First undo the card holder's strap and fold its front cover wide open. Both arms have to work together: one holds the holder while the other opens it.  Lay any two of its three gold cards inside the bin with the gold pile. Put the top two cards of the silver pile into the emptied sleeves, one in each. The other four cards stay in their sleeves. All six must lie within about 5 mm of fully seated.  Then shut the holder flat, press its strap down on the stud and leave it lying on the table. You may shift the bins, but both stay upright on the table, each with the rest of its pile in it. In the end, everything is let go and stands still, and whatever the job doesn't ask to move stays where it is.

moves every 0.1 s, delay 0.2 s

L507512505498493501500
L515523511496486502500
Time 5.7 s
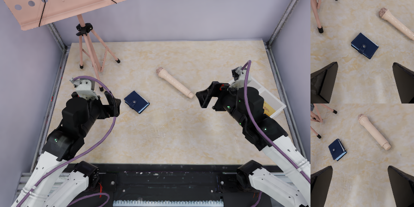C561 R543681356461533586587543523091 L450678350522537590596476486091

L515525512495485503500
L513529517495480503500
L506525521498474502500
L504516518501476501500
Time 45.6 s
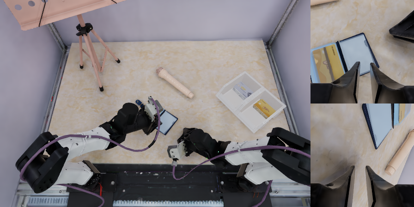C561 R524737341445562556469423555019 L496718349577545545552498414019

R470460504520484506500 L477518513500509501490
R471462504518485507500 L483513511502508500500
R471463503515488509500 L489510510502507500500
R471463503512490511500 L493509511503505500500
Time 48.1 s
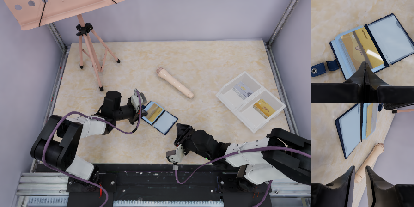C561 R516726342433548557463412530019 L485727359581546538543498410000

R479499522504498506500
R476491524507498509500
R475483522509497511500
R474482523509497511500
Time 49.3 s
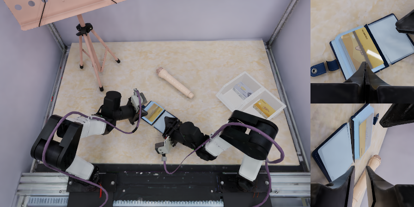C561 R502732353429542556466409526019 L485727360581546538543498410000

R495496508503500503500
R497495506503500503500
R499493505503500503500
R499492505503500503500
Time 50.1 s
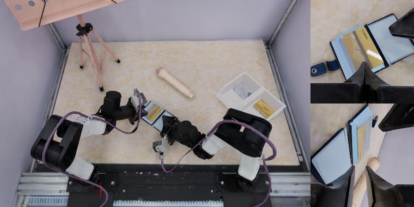C561 R500732355428541557468409525019 L485727360581546538543498410000

hold
hold
hold
R495502502 L502504508
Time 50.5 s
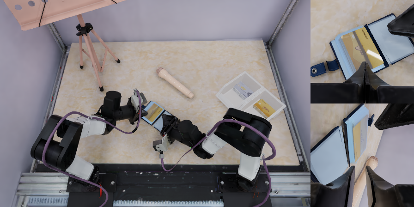C561 R500731356428539557469408524019 L485727360581546538543498410000

R490505504 L505507516
R490505504 L505507516500499500500
R490508504 L505509516
R491507502 L504507514
R490506503 L505505517501498499500
R492505502 L505505516
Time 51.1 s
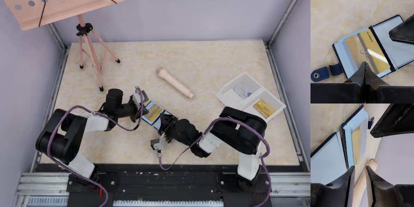C561 R497732358428539557469408524019 L486729364580547537544497410000

R495504501 L503503511
R497503499 L501502507
R498505498 L500504505
R498507498 L500508504
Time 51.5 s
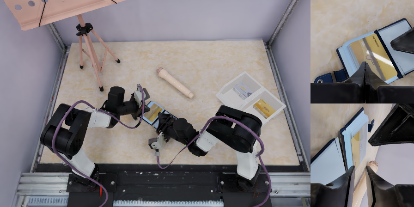C561 R495733359428539557469408523019 L488730367580546538544497410000

R498508498 L500510503
R498509498 L498512502
R498508499 L496512501
R498506499 L496510500
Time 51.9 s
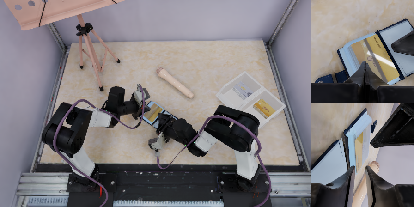C561 R495735359428540557468408524019 L488731367581545538544497410000

R498504499 L496510498
R498501499 L497509496
R498500499 L498510496
R498501499 L497510495
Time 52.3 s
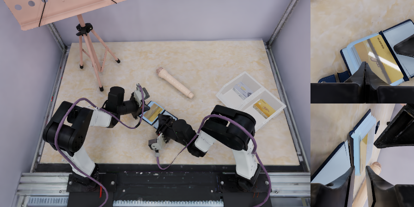C561 R495736359428539557469408524019 L487731369580544540545498411000

R499501498 L497510495
R499502498 L497510495
R499502498 L498508496
R499502498 L499506497
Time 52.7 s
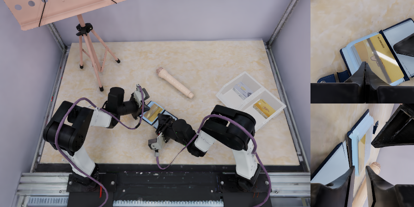C561 R495736359428539557469408523019 L487732368580544540545498411000

L499505497
L499505497
L499505497
L499505496
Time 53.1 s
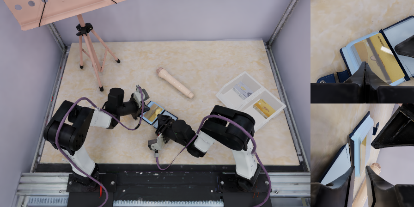C561 R495736358428539557469408523019 L487732368580544540545499411000

L499505497
L499505497
L499505497
L499505497
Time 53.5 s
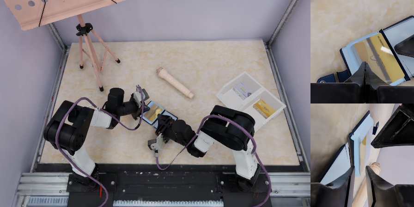C561 R495736358428539557469408524019 L487732368580544540545499411000

L499505497
L499505497
R498501501 L499504497498500501507
R496501502 L499503497
R495501503 L498503497
R494502503 L498503497
R495504502 L499503497
R495505502 L499503497
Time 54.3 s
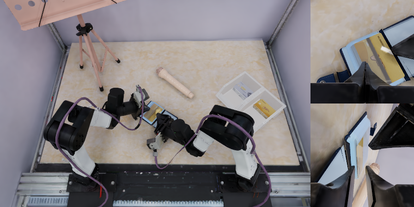C561 R493735360428538558470407523019 L487732368580544540545499411000

R497506500 L499503497
R499506500 L498503498
R500505499499499498495 L499502498
R501505499499499498495 L499502498
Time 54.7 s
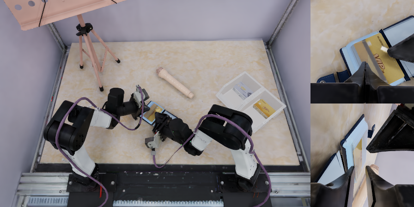C561 R492735360428537558470407523019 L487732368580544540545499411000

R501505499499499499494 L499502498
R500504499500499499495 L499502498
R500503499500499499495 L499502498
R500502499500499499495 L499502498
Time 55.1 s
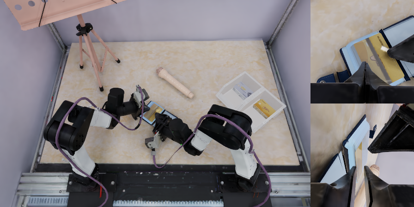C561 R492736360428538558470408524012 L487732368580544540545499411000

R500500500500499500495 L499502498
R500499500500500500495 L499502498
R500498500 L499502498
R499498500 L500502499
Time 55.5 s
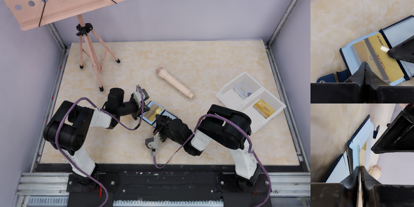C561 R492737360428540557469408524003 L487732368580544540545499411000

R500498500 L500502499
L500502499
R500498500501500500507 L499502499
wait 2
R503498497501500500490 L500502499500500501490
R506497495 L500503499
R510497491 L499503499
R514497488 L498503500
R517497486 L498503500
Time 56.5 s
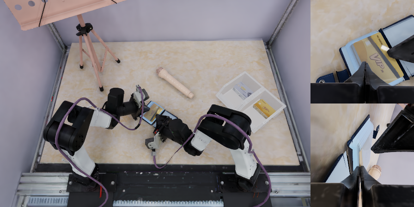C561 R492737360428539558469408524002 L487732368581544539545498411000

R519498485 L498503501
R518498485 L498503501
R518499485 L498503501
R517492487 L498503501
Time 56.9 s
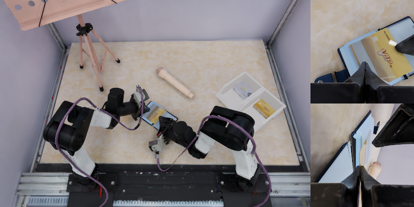C561 R497736356428539557469408523002 L487732367581544538544498410000

R515487489 L498503501
R511487492 L498503501
R509487493 L499503501
R509491493 L498503501
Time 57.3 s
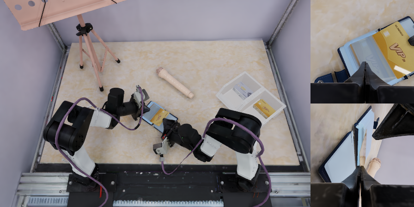C561 R500733353427538557470407522001 L487732367581544538544498410000

R510492493 L498503502
R510492494 L498503502
R511498494498501497500 L498503502
R512502493497501496500 L499502502
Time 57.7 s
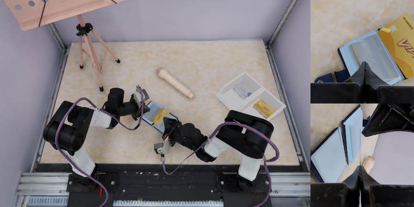C561 R501727352426535557472406521000 L487732367581544538544498410000

R512504493497501496500 L498503502
R512504493497501496500 L498503501
R510506494497501496500 L498503502
R509509495497501496500 L498503502
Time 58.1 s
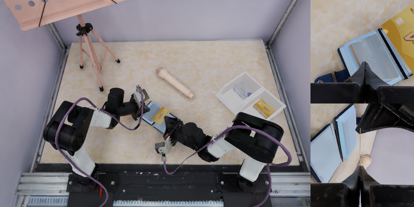C561 R502724352426535557472406521000 L487732367581544538544498410000

R508510495497501496500 L498502502
R508511496497501496500 L498503502
R507510496497501497500 L499503501
R507509496498501497500 L499502501
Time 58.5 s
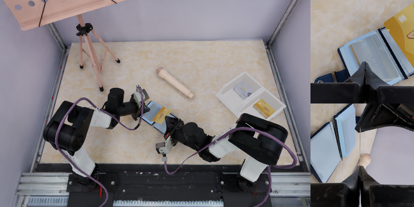C561 R503724351426536557471407521000 L487732367581544538544498410000

R506507497498501498500 L498503501
R504504498 L498503502
L498503502
L498503502
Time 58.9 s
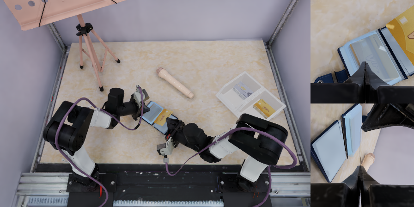C561 R504727350428539557468408523000 L487732367581544538544498410000

L498503502
L498502502
L499503501
R508486499499502500500 L498502502
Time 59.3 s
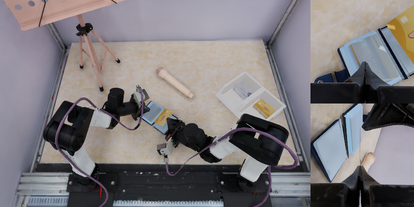C561 R504726350428539557469408524000 L487732367581544538544498410000

R517471498498504501500 L498503502
R529466503495509502500 L498502502
R538473509491514503500 L498503501
R536498510488514498500 L499502501
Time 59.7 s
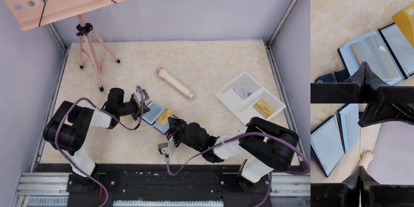C561 R507716350427534559474406523000 L487732367581544538544498410000

R541511514484516495500 L498503502
R541508514484517496500 L498503502
R535499515487516499500 L498503502
R535487517489517502500 L498502502
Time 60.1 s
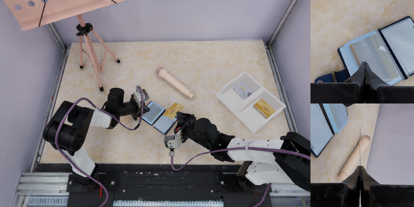C561 R518714352435541564478409536000 L487732367581544538544498410000

R536487517488517502500 L498503502
R534491515488515501500 L498503502
R536489515488516501500 L499503501
R537490514487516502500 L499503501
